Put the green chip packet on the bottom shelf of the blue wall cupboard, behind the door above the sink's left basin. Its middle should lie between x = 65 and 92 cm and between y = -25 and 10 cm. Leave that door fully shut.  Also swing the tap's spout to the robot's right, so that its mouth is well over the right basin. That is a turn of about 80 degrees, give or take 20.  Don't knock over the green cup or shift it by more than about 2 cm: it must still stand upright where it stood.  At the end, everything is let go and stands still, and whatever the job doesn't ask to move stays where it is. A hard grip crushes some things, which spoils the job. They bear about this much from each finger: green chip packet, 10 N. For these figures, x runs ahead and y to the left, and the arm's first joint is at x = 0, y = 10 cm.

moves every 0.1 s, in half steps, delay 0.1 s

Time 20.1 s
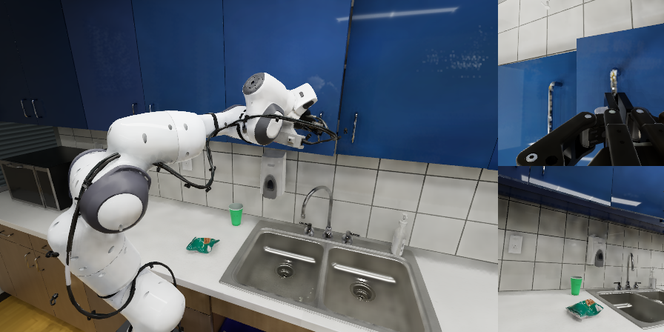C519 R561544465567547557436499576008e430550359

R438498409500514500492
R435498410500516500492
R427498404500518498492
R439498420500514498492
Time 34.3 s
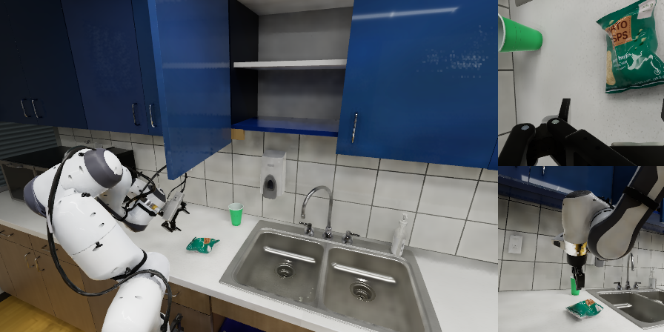C519 R423670518545578543469559425087e394559392

R542556488491486504500
R541554491492488502500
R541550491494490499500
R539544491494492499500
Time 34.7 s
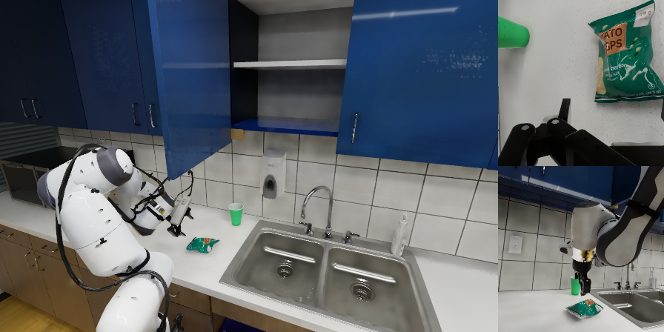C519 R426675518542581542471555422087e398559395

R539538491496492499500
R537534492496494499500
R537534492496494499500
R537534492495494497500
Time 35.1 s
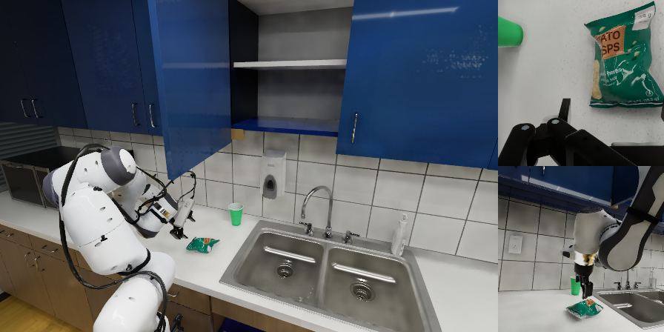C519 R428679518540582542473554420087e399559398

R537534492495494497500
R535530492497496497500
R533524492
R531522491
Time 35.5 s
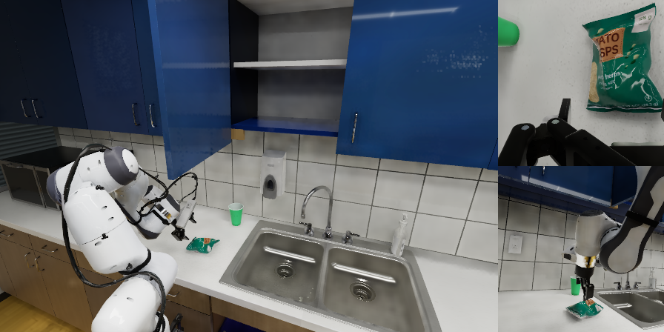C519 R429681518539582541473553419087e399560400

R531520491
R529520491
R531520491
R527518494
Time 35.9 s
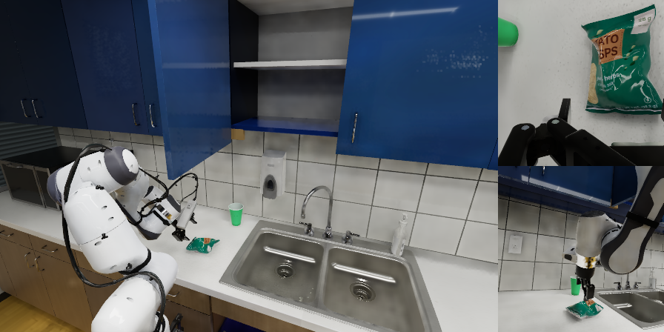C519 R430681517539583541474553419087e399560400

R520512496
R508506500
hold
hold
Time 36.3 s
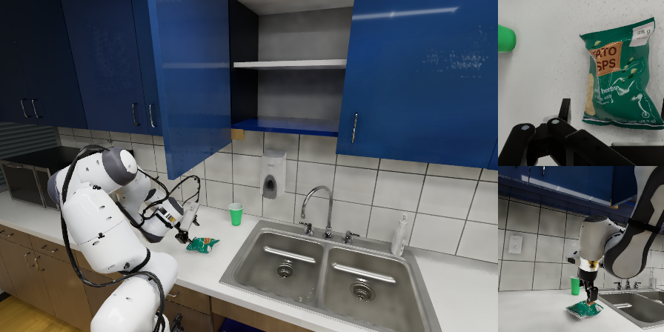C519 R433684516540582541476553418087e398561401

R497496503
R498496502
R498496502
R498496502
R498496502
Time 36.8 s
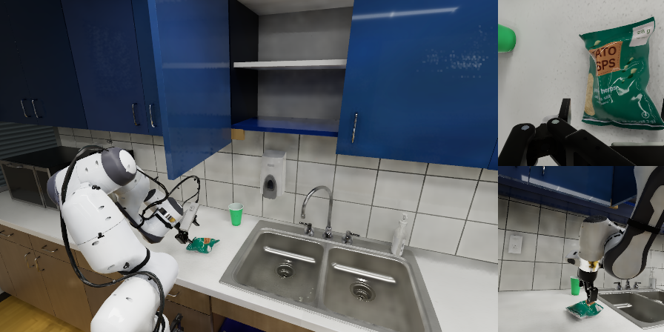C519 R433684516540582541476553419087e397561402

R498496502
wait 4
R509520494
R518540490
R532566489
R543584490
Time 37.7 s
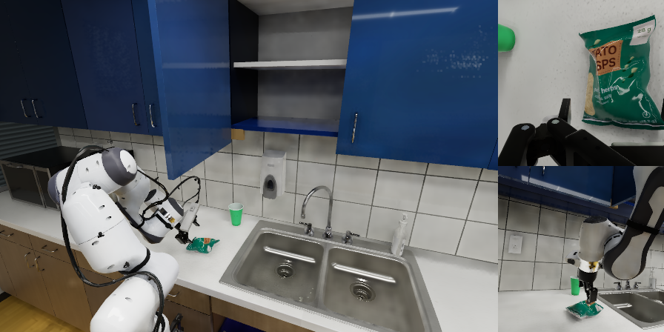C519 R433685516539582541475553419087e397562403

R547588498
R544582504499500496500
R533566509
R524552515
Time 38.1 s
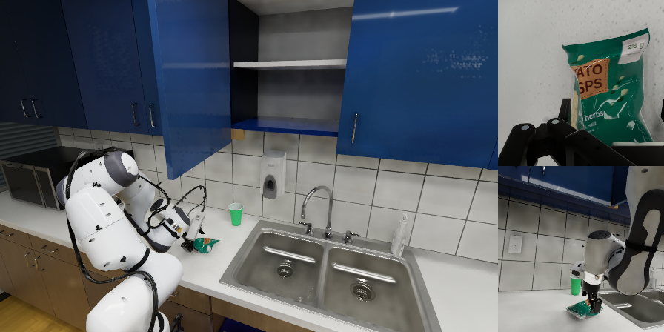C519 R439696515539583540475552418087e394567411

R515534519
R508524519
R503516514
R500510510
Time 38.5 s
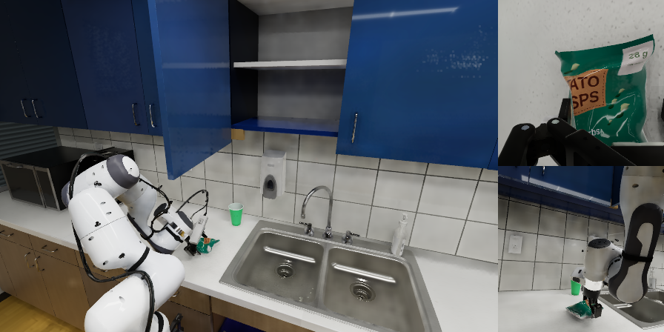C519 R442701516540582540476552418087e393572415

R500508508
R499508506
R501508506502500502486
R501506506502502500486
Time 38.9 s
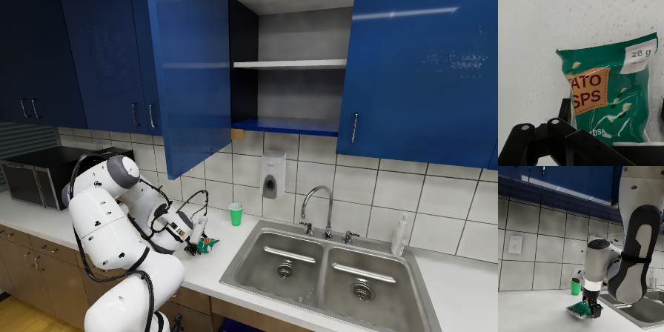C519 R442702517540582540477552418085e392572416

R503504503502502500489
hold
hold
hold
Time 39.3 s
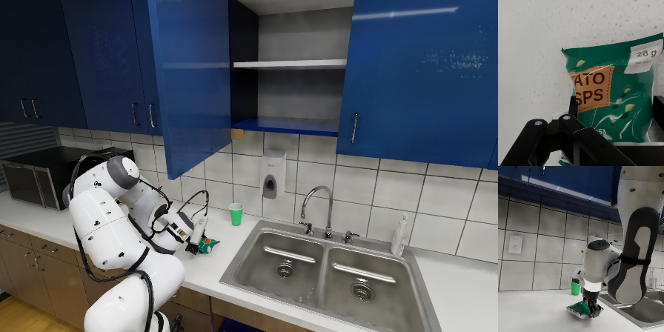C519 R442702518541582541476552418073e392573417

hold
hold
hold
hold
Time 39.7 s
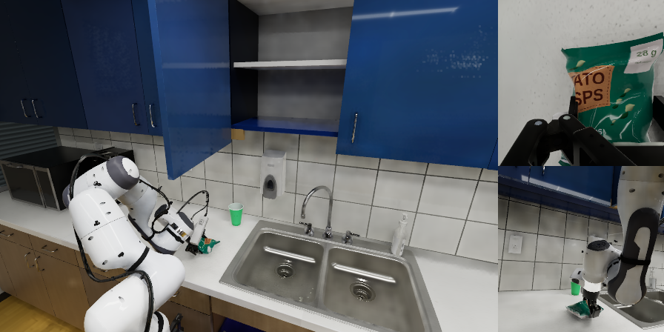C519 R442702518541582541476553419073e392573417

hold
R498494498
R498486498
R498466498
R498446498
R499420496
R498404492
R497424486
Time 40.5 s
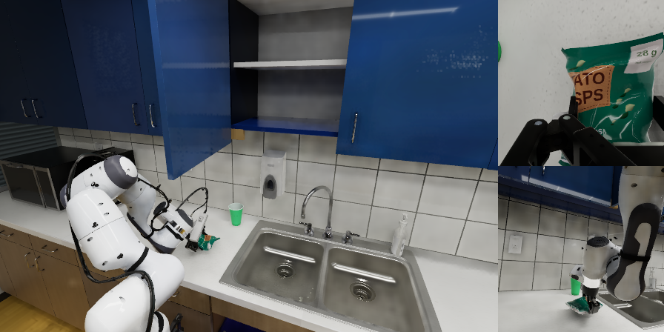C519 R442696520542580543476555420073e392571414

R498450480493498504500
R501476475493498504500
R504490474492496502500
R504494474492496500500
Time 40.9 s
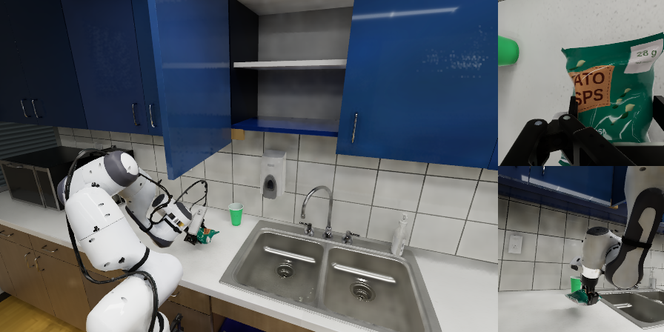C519 R441689521541580543475555421073e395567410

R503494477492496500500
R502492481494498501500
R499492488
R500494492
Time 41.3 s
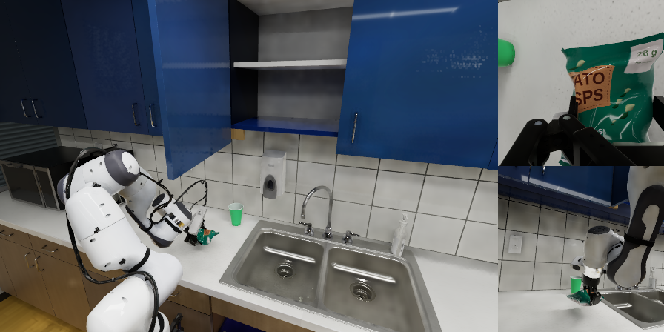C519 R442689518541581541476553419073e396565409

R499498496
hold
hold
R501502504
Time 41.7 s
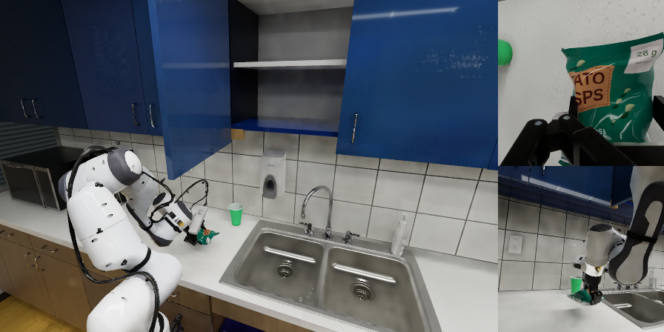C519 R442688517540582541475552418073e398563408

R501502504
R503502503
R503502503
R503502503
R503502503
R503502503
R503502503
R501500504
R501500506
R499498506
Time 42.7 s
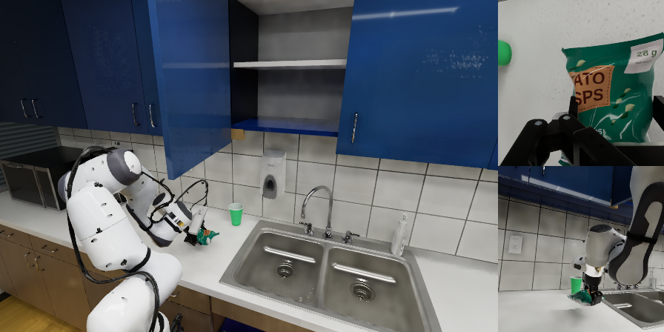C519 R442689517540582540476552418073e398564408

R499498506
R499498506
R499498504
hold
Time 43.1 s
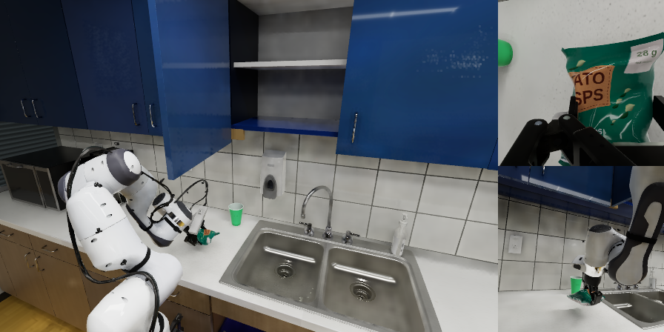C519 R442689517541582541476552418073e398564408

hold
hold
hold
R505478495499494496500
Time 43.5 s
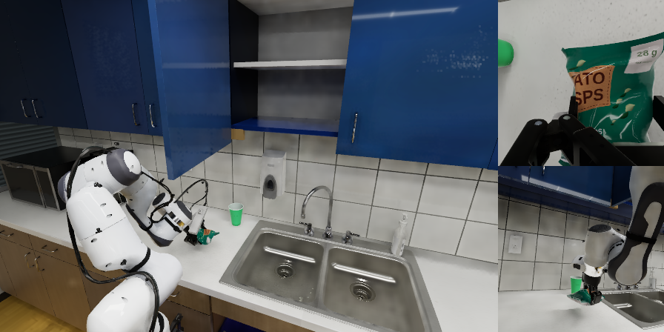C519 R442688517541582541476553419073e397564407

R509456488498490492500
R520424471498478482500
R530406450494468475500
R534404431489460472500
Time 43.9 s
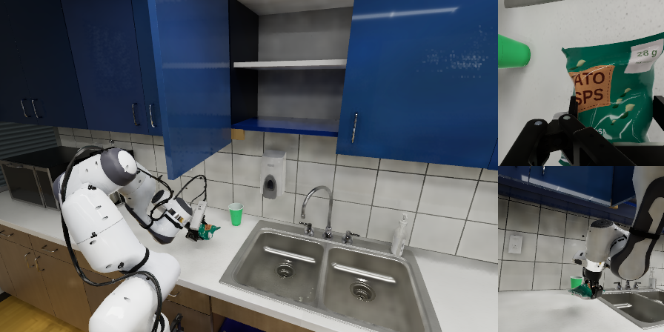C519 R445680518544578545484556419073e396562403

R533414421488458472500
R532428415485458471500
R532438415485458471500
R535440418486458466500
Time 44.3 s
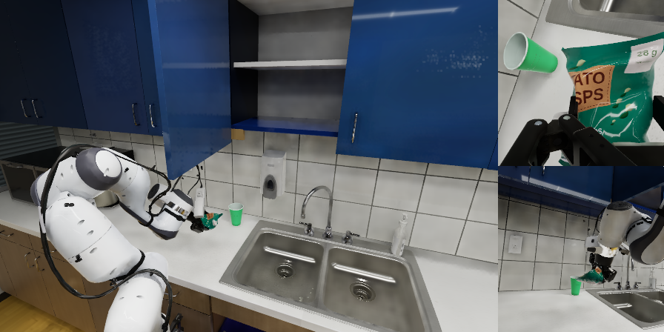C519 R451662511548570552509555417073e395558387

R539438419488458464500
R545434418487460460500
R548432413488460458500
R555434408486462456500
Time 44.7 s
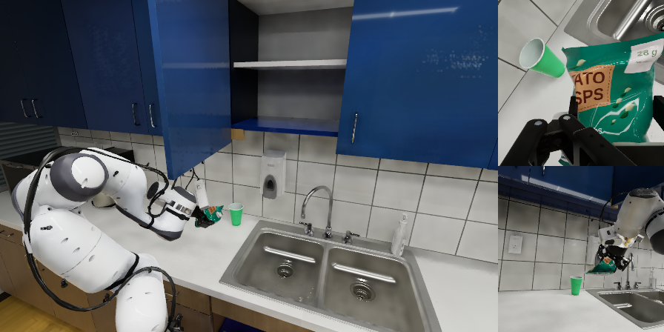C519 R457649503549564559534548420073e394557374

R564438401486464456500
R566456401483470463500
R565472405483476469500
R562486410482480473500
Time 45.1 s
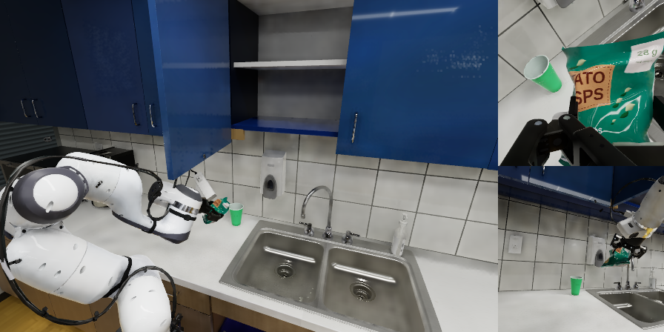C519 R467635493552555565556536425073e391559362

R540506431484484483500
R543520435483488489500
R550530433482490492500
R562534429480492492500e546484475
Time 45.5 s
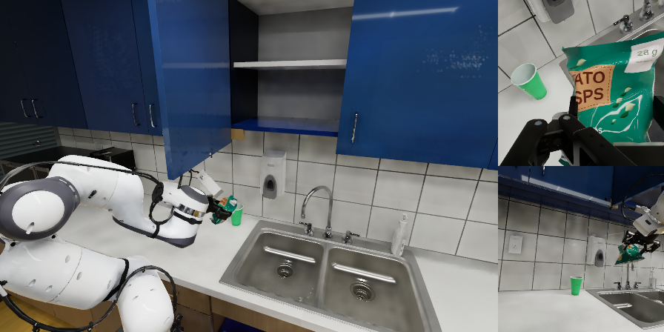C519 R476630484554553566563526427073e393560355

R546538442483494496500
R547550446482498502500
R552562447481500506500
R565574442477504507500
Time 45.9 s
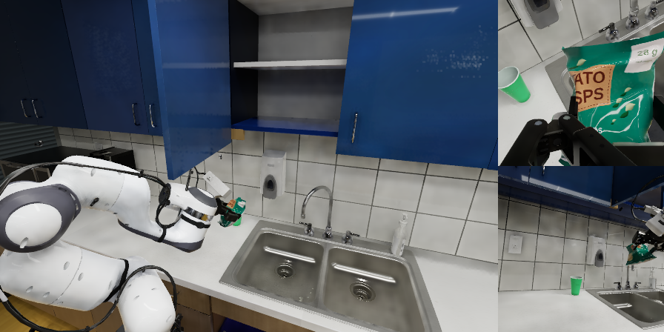C519 R487628475556553564563522426073e398559351

R549574452479502507500
R553568455480502511500e580478480
R560558456483504514500e592482465
R571552451483504516500
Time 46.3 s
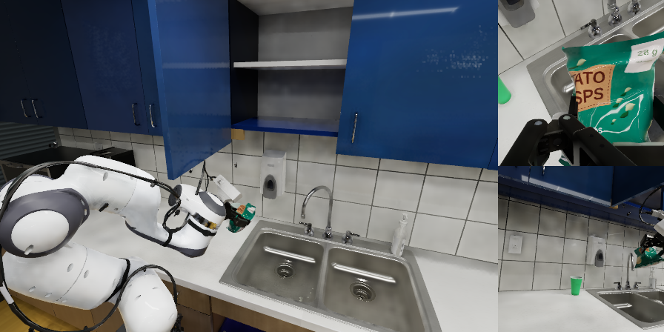C519 R496631469557557559560521423073e404557349

R550550466485502516500
R559520472490500519500
R572490473497500521500
R576452481503498524500
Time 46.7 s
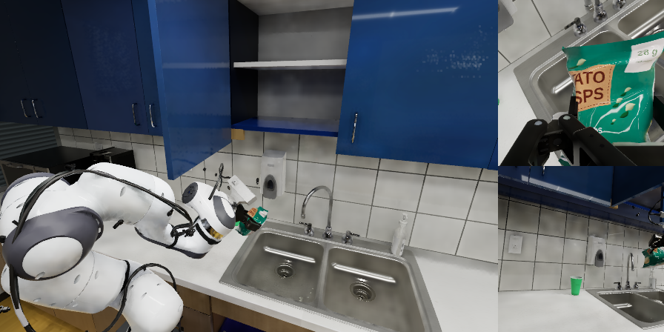C519 R509629463554562557554527420073e417558338

R567426487510494524500
R547408498514490526500e607566392
R532398505516486525500
R521394512516484527500
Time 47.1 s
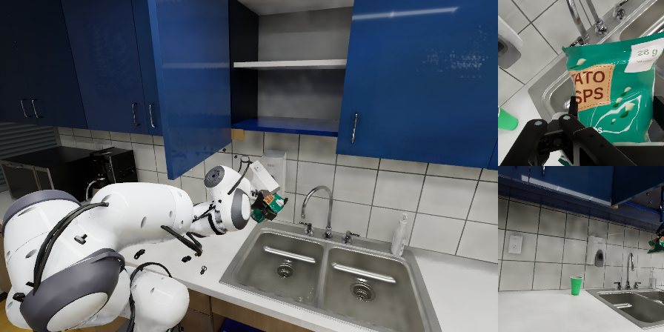C519 R520613462549560563550540423073e429564326

R514394517516482527500
R514392524514480527500
R515392529512480528500
R516392535511478528500
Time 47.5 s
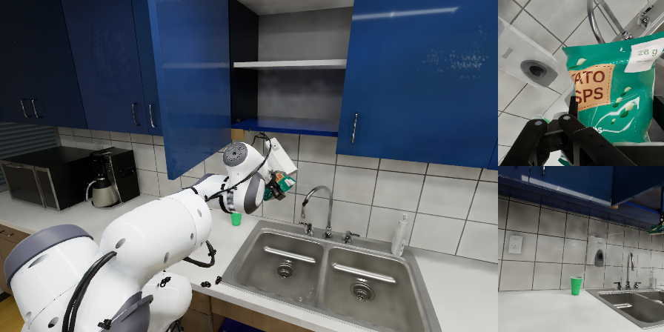C519 R526591462538556574546558433073e442573316

R519392541510478526500
R521392547508476525500
R524390550506476525500
R527390557503474522500
